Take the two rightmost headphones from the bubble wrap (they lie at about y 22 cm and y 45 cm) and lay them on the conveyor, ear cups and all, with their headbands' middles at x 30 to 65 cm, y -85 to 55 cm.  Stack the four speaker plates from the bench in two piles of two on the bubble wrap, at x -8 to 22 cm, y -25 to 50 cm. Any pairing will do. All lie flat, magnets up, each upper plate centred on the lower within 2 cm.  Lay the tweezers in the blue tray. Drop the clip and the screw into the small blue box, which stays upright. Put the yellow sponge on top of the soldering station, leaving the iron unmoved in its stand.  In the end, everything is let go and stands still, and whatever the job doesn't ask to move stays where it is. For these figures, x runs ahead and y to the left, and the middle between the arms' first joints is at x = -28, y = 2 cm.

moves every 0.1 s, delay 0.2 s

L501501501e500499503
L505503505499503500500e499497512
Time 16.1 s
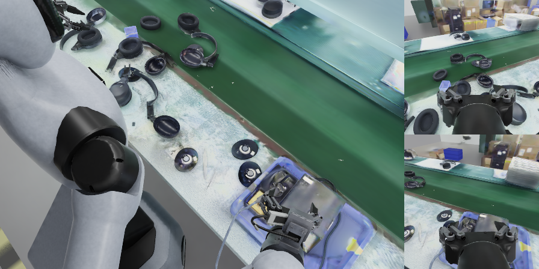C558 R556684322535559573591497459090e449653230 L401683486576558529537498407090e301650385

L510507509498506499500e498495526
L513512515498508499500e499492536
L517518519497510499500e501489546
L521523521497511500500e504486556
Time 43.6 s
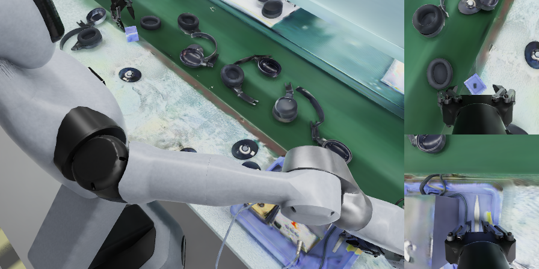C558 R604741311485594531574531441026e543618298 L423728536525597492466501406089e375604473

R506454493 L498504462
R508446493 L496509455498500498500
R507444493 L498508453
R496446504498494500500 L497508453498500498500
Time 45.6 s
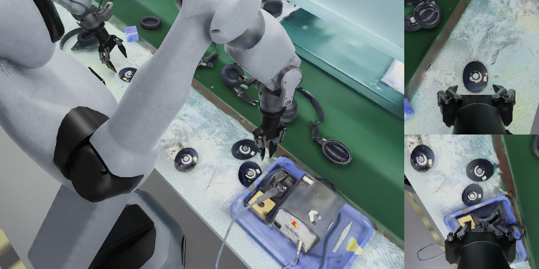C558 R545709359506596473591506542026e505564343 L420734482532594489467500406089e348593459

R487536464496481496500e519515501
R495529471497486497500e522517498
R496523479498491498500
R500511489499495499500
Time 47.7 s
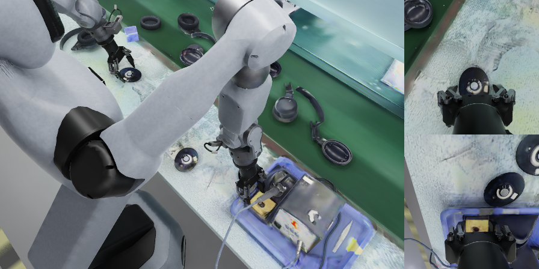C558 R543739340525593473571501570059e520580346 L427745478532594489466500406089e352602465

hold
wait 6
R500500500500500500495 L501500500500500500460
R500500500500500500495 L501500500500500500460
L500501500500500500460
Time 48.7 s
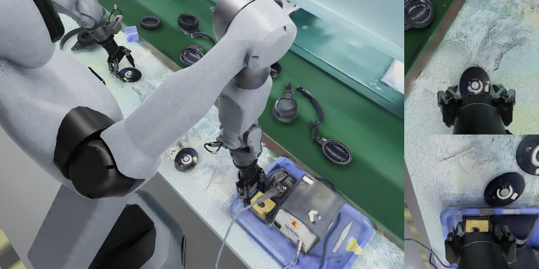C558 R543739340525593473571501570058e521580346 L427745478532594489466501406084e352602465

L499501500500500500460
L499501500500500500460
L500500500500500500460
hold
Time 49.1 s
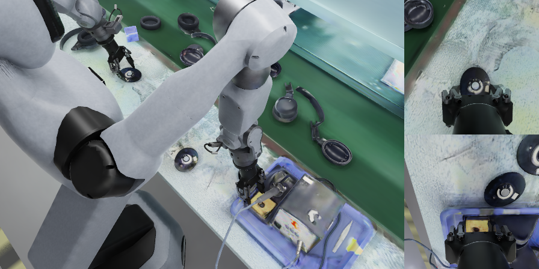C558 R543739340525593473571501570055e521580346 L427745478532594489466501406076e352601465

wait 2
R500492500 L500489500
R500485500 L500478500
R496482505 L511472485
R492483509 L519471471
R485489516 L528482453499500499490
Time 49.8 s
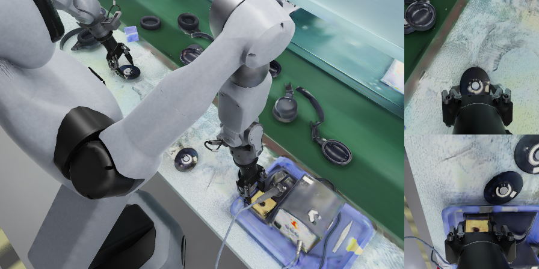C558 R542735340525593473572501570055e519577345 L427740478532594489466501406076e351599463

R481495521 L534493445
R480492525 L535499437
R483487528 L535499437499501500490
R498474526 L535499438
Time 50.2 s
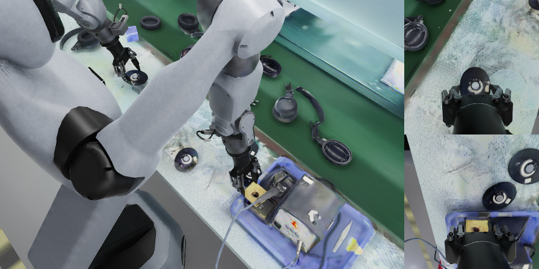C558 R536731346525593473572501570055e514573346 L438734462533594491468502405076e353596463

R512464523 L535498436498501500490
R523458521 L534499437e561499514
R525458518e486480477 L533499438e570498511
R532462507e494485472 L532499439499501500490
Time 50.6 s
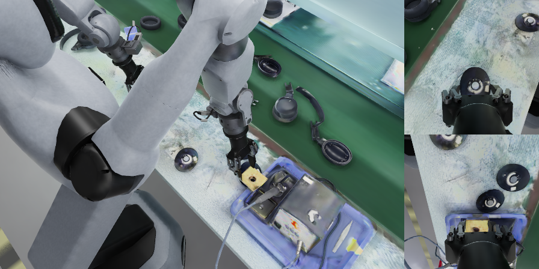C558 R536720355524593472571503570055e507566345 L452734439533594491471501404076e368600469

R537467500 L532499438
R542480485 L533499437
R544490475 L534499438499501500490e575512490
R541497467e518505471 L534499440e574513483
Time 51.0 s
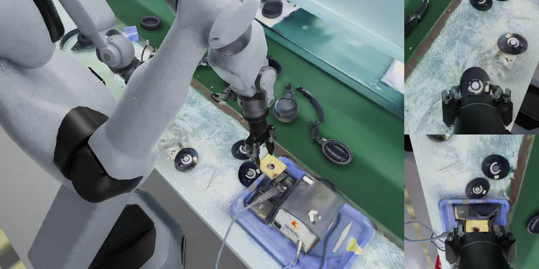C558 R549706356525593473571502571055e504561336 L466734416533594491472501404076e396602471

R542498467e519507471 L535499442
R539502468 L534499445
R539502468 L533499447499500499490
R527512477 L524508463e534531486
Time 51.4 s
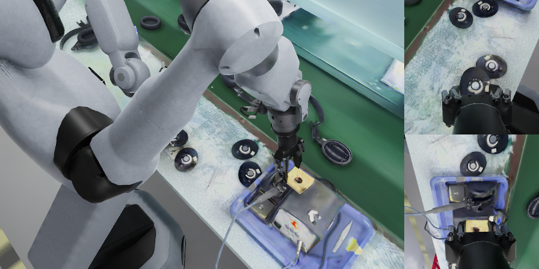C558 R565705343525593473571501571055e510562326 L479735393532594491472501404076e424608465

R517521487 L514516477e518538496
R506521495 L504518490
R502517498 L502515495
R501509500 L501508500e498516503
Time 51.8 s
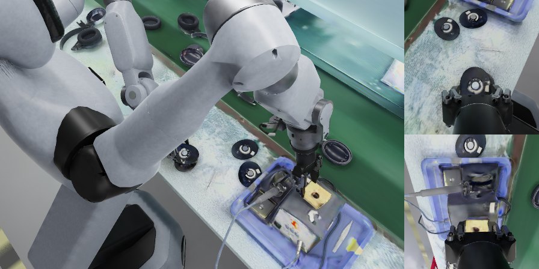C558 R575710335525593473571501570055e515566323 L486739380533594491472500404076e438618459

R500503501 L499503499e497512504
R501500502
R501500502
hold
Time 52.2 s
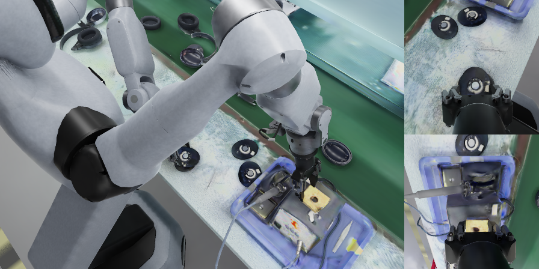C558 R575714334525593473571502570055e518569324 L487741379533594491472500404076e438624460

hold
hold
hold
R500500500500500500536 L499500499500500500514
R500500500500500500536 L499500499500500500511
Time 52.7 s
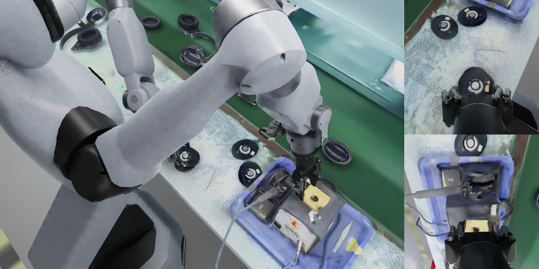C558 R575714335525593473571501570054e518569324 L487741379533594491472500404076e438624460

R500500500500500500526 L499500499500500500508
R500500500500500500508
hold
hold
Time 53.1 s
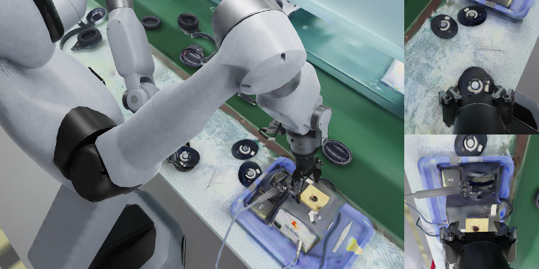C558 R575714335525593473571501570089e517568324 L487742379533594491472500404086e438624460

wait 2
R500490500 L500494500
R500480500 L500488500
R491479509502500502500 L500480502500498500500e489499508
R480483516504500505500 L498475505500496501500e486499510
R469505525507500507500 L491481508499490502500
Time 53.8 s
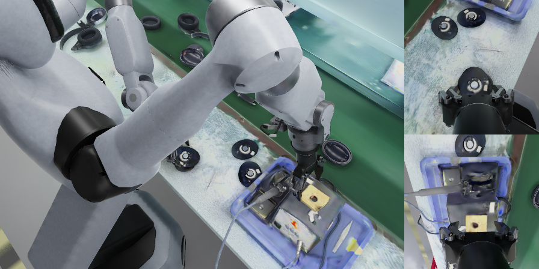C558 R575709335525593474571501570089e516567323 L486739380533594491473501404086e437622460

R464525531509500508500 L486488514500484502500
R458536530508500510500 L481496517500482502500
R459536530508500509500 L481499518500482503500
R462533529508500508500 L481502516500483504500e487513508
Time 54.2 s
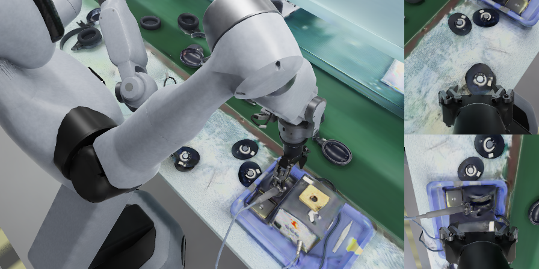C558 R563713346515598484572500570089e516567320 L482732385531595497491500400086e432622464

R463532527507500509500 L485501513500485502500e488512508
R470525522506500507500 L487501509498488502500
R476520517505500506500 L489500508499490502500
R484513511503500504500e506508507 L493500507500492501500
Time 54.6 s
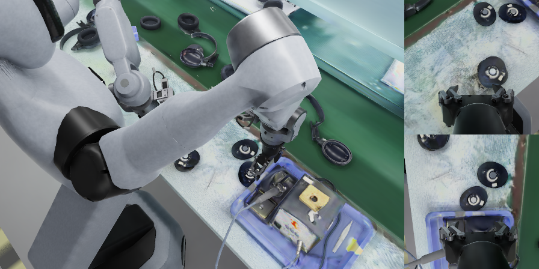C558 R548726358504600495572501569089e523574321 L475733392527596505514501401086e428626466

R490509507e503505507 L495500503499496501500
R496503503 L498500502
R498501501
hold
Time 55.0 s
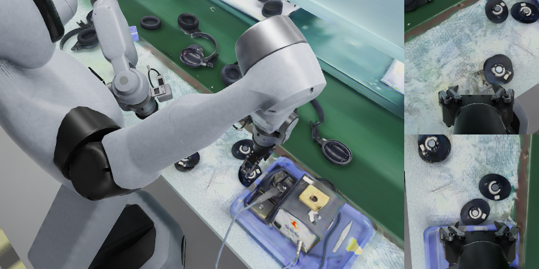C558 R543731363500600499572501569089e526578323 L472733394525597507524501403086e425626468

hold
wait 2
R497505501501500501463 L505504500500499500460
R495509503501500501463 L510508501500499500460
R494513503500500500473 L513511502500500499460
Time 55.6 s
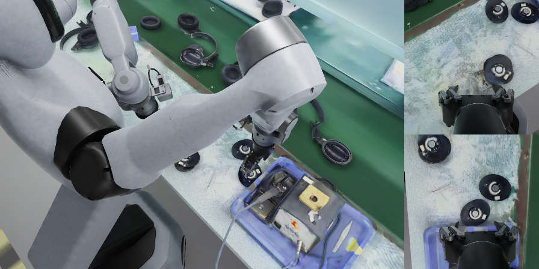C558 R543732363500600499572501569085e526578323 L473733394525597506524500403080e425627468

R495516504500500500491 L513511503501500499461
R495516503 L509513502501500501473
R498514501 L508515502500500500486
R500511501 L505516502
